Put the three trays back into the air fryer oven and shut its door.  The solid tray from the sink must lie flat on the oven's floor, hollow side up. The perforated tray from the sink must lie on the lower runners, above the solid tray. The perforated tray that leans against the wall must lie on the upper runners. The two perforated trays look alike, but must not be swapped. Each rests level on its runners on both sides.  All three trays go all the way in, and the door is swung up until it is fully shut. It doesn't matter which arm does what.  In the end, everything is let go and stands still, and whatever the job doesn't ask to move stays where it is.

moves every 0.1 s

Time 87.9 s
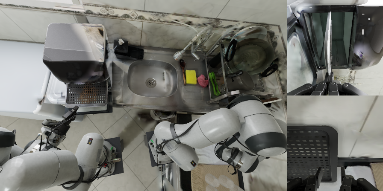C574 R704740230560580496494499400040e609613261 L413720296548500588504400498004e404603232

R518527497 L500503528
R519526496e522517484 L499503528
R520523496e519515482 L498502530
R518521497 L496502532
R515516496 L495502535
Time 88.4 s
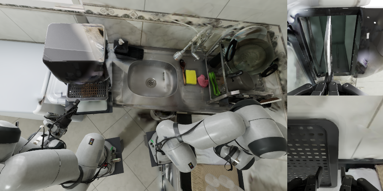C574 R709749230560580496494500400040e615619258 L413720307547501588505400498004e405603236

R514512496 L495503537499501497496
R513511497e508505486 L495504538499501497496
R512511498e507504484 L495505539499501497496
R511511498 L494506539499501497496
R511510497 L495506540499501497496
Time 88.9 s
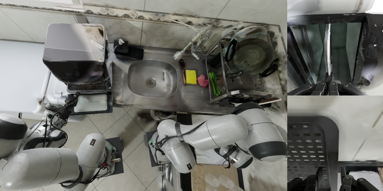C574 R712753230560580497495500400040e618623256 L412720320547502588506400499004e406603241

R510506497 L494507540499501497496
R508504497 L494508540500501496496
R506502498e501497487 L494508541500501496496
R504501498e500495486 L494508541500501496496
R503500499 L494509538500501496496
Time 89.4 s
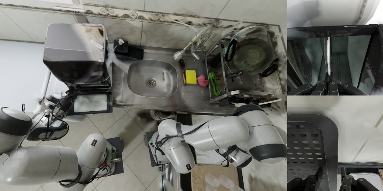C574 R714756229560580496495500400040e620624254 L411720333548503588506400500004e406605246

R502497498 L495508534500501496496
R503495498 L495508529500501496496
R502494499 L496508525500500496496
R502494500 L496507519500500496496
R502494500e496493493 L497506514500500496496
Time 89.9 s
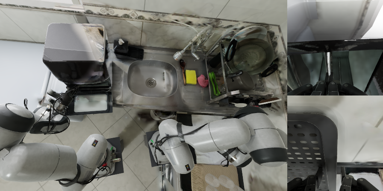C574 R714756229560580496495499400040e620623252 L411721340548502588506400500004e405607249

R501495500e497494494 L497506510500500497496
R500497500 L497505508500500497496
R499498500 L497505507500500497496
L497505507500500497496
R498501501 L497504505
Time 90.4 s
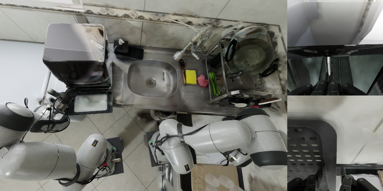C574 R715754229560580496495499400040e619622250 L410722342548502588504400500004e404608250

R498501501 L498503503
R498501501 L497500502
R498501501 L498498502
R498501501 L498497502
R498501501 L498497502
R498501501 L498497502
R498501501 L498497502
R498501501 L498497502
R498501501 L498497502
R498501501 L498497502
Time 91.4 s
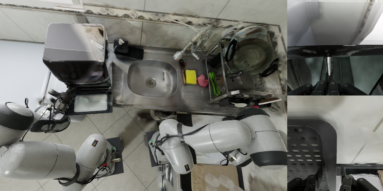C574 R715754229560580496495499400040e619622250 L410723342548502588503400500004e403609251

R498501501501500500461 L498497502501500500536
R498500501501500500461 L498497502501500500536
R499500501501500500461 L498497502501500500536
R500500500500501500476 L499498500500500500525
R500500500500501500478 L501501496499500500513
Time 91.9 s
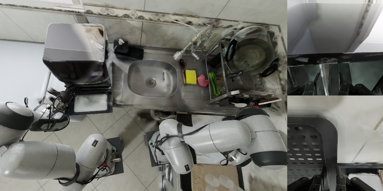C574 R715755229560580496495499400022e619622250 L409722344548500588503400499039e403610251

R500500500500501500478 L501503495
R500500500500500500478 L502503495
L502503495
L502503495
L502502495
L502502496
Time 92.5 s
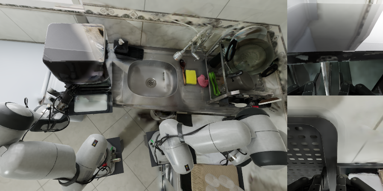C574 R715755229560580496494499400022e619622250 L409722343548500588502400499040e403610251

L501501497
L501501498
L501501498
L501501498
L501501498
L501501498
L501501498
L501501498
L501501498
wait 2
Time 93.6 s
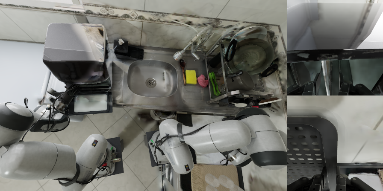C574 R715755229560580496494499400022e619622250 L410722343548501588503400500040e403609250

hold
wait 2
R497497500 L496499492
R494494499 L491499483
R492491499 L486499475
R490488499 L482499470
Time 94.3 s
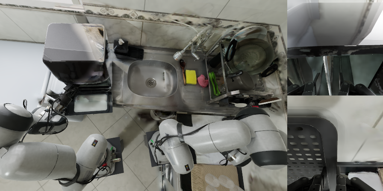C574 R713755229559580496494499400022e619621250 L408723338549503587504400501040e403609249

R490485498 L483496468
R491482498e487482491 L486494467
R491480498e486481490 L493490468
R491480498 L498487469
R494484498 L500486479
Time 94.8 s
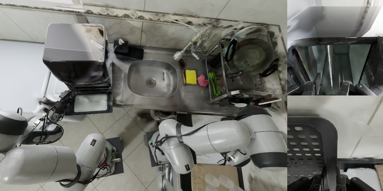C574 R710752229559581496495499400022e616618250 L404723327549504587504400502040e403607244

R498487498 L501486490503499499500
R501491497 L501487498503499499500
R503493497 L501488502503500499500
R504493497 L500489503503500499500
R504493497 L499489503503500499500
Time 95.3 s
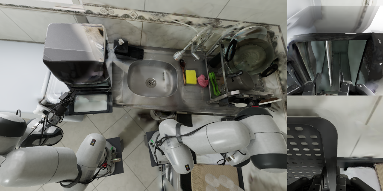C574 R708750229559580496495499400022e614616249 L405721324548503588504400501040e404606242

R504494497 L499491503
R502495498 L498494502
R501497499 L498497502
L498499501
hold
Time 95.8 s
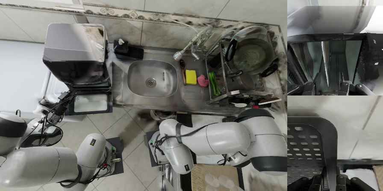C574 R709748228560580496494499400022e614615248 L405719324548501588504400500040e404605242

R499502501
R499502500
hold
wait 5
R490493497500501502490 L505495490
R480485494501501503490 L510489479499501499500
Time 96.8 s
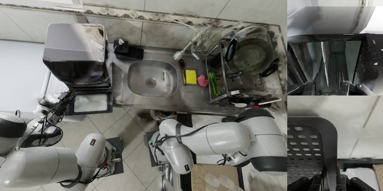C574 R708748228559580496494499400022e612613246 L405719323548501588503400499040e405605241

R463475489501503509490 L523485471498503499500
R449466486502504513490 L533481467498505500500
R446466490503504515490 L542480471497506500500
R450462491502505512490 L533484479497504501500
R458465491502505510490 L537485483497505501500
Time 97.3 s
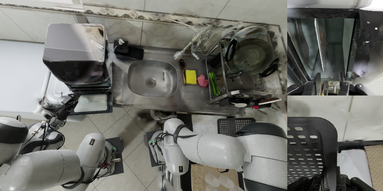C574 R695742225546589495490500401022e599601234 L414715316552501585502400501040e410600238

R461473492501504509490 L527490488497504501500
R468484495500502508490e459482490 L519494492498503501500
R461487497500504512490e459482508 L527495494497505501500
R464490499500504511490 L523497496498504501500
R452483502500505515490 L534495495497506502500
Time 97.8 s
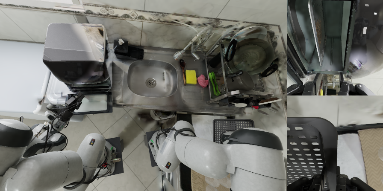C574 R680736223531595494485499401022e580593231 L422712313555502584501400502040e416597236

R442479504499507517490 L542494496496507502500
R433475506498509520490 L550493496496508502500
R429473511497509520490 L555493498495508503500
R430474515496510519490 L555494500495508503500
R433478521496509517490 L553495502495507503500
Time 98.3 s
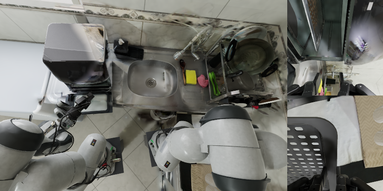C574 R652731227501600493477493403022e563589246 L439710313563503577500400504040e424594237

R436482527496509516490 L552496503495506503500
R439486532496509515490 L551498503495506503500
R441488536496509514490 L552500503495506503500
R444490539496509512490 L551501503495506503500
R446491541496508511490 L551503503496506503500
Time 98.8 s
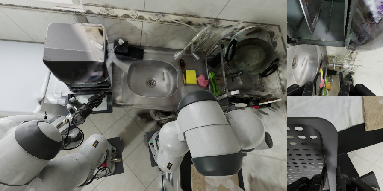C574 R626730240476597492472485405022e549590256 L459709314570507571501400508040e435591237

R448492543496507509490e458507507 L551504503496506503500
R449493544497507508490e458507503 L550506503496506503500
R450494546497506507490 L550508502496506503500
R450494547498506506490 L549510502497506503500
R452495548498505505490 L548512502497506503500
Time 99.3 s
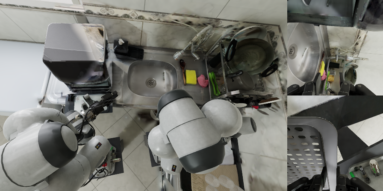C574 R602730258461592493470480407022e536592257 L477711316575510565503401512040e442590239

R452495549497505505490 L548514502498506502500
R453495550498504504490 L548517502498506502500
R453495551498504504490 L548520502498506501500
R453496552499504503490 L548525504498505501500
R452496552499504502490 L548527506499505501500
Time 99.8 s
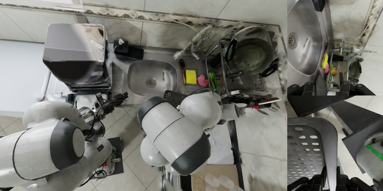C574 R581731276452587496468478408022e526594254 L494716315580514559506401515040e444592244

R452496553500503502490 L547530508499505500500
R451496553500503502490e480505478 L547532508499506500500
R450495553500503502490 L544532509499505499500
R449495554501503502490 L541532508500504499500e481532558
R448495554502503502490 L530525507e487526544
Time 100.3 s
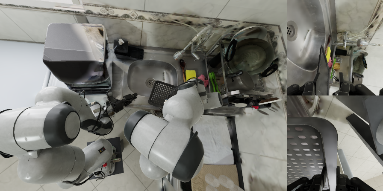C574 R561732295447585499467478408022e520596248 L510724316584513553505401516040e438597258

R448496555502503502490 L518520505
R453496553502504501490 L508515505
R457495552502504500490 L501511505
R464494547502503501490 L500508504
R468493542502503501490 L500508502
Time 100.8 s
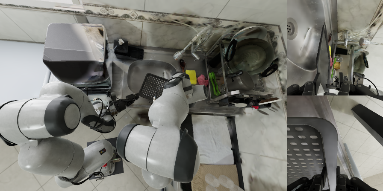C574 R544733308446584503465481408022e517597243 L512727317584513553505401516040e436601264

R479493533501503502490 L501507501
R486493526500503502490 L502505501
R491493521500503502490 L502503501
R493493520500503502490 L501502501
R493493519500502502490
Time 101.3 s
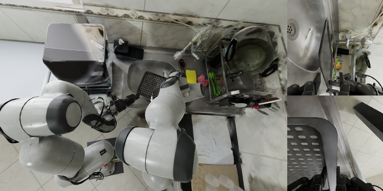C574 R542733311447584504465483408022e516597242 L513728317584514553506401516040e437602266

R493493518499502502490
R492494516499502502490
R493496511
R496498505
hold
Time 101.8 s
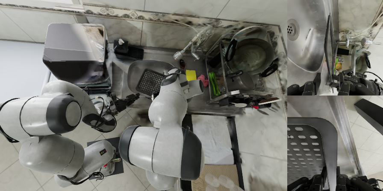C574 R539732316445583505463481409022e519596243 L513729317584514553506401516040e437602266

R502500498
R503500497
R503499497
R503500497
R503500497
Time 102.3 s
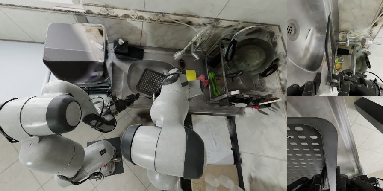C574 R539732316444583506463481409022e521595244 L513729317584514553506401516040e437602266

R502500496
R502500497
R502500497
R502500498
R501500498
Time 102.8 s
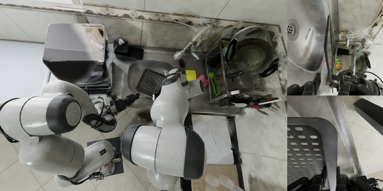C574 R540732316445583505463481409022e521595244 L513729317584514553506401516040e437602266

hold
hold
L506502503499500499490
L513506506499499498490
L518508509498498498490
L523510511498498497500
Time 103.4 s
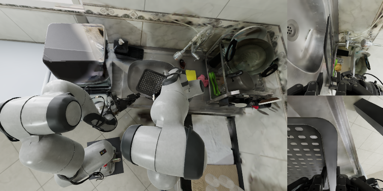C574 R540732316445583505463481409022e521595244 L514729319583513554505402517030e437603267

L525511510
L524511510
L522510511
L521509511
L517508508
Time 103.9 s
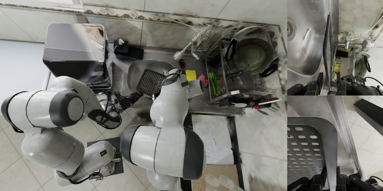C574 R540732316445584505463481409022e520595243 L520730322583512555503402517030e437606271

L513507504
L509506502
L507506501
L507506501
L507506501
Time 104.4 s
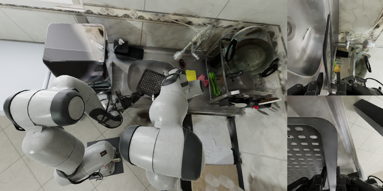C574 R540732315445584505463481409022e520596243 L521731323583512555503402517030e437607273

L506505501
L505503500
L503502500
hold
hold
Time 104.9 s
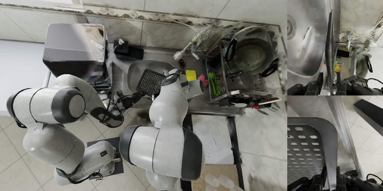C574 R540732315445584505463481409022e520596243 L523732323583512554503402518030e437609274

hold
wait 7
L498498499500500500492
L498498497500500500492
L498498497500500500492
L498498497
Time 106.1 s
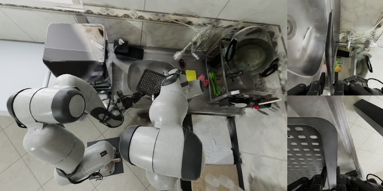C574 R540732315445584505463481409022e519596243 L523732323583512554503402518022e437609274

L498498497500500500478
L498498497500500500478
L498498497500500500479
L498498498500500500494
L498498498
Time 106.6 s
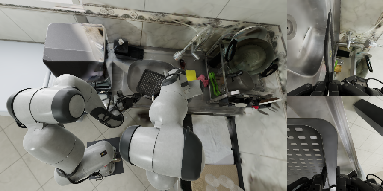C574 R540732315445584504463481409022e519596243 L523732323583513554503402518004e437608274

L498498498
L498498498
R501500502 L499498499
R502500502 L499498499
R502500502
